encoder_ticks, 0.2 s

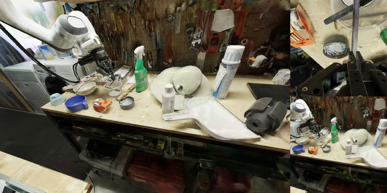R joints 29 21 -46 -111 -18 123 108, 555 -240 130, -17 -46 -87, 92 -39 3, 8. Camera 66 -585 378, 78 27 -56, 28 -96 -8
2379,2282,1523,784,1843,3450,3275,8

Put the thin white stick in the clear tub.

2387,2395,1539,874,1824,3409,3297,0
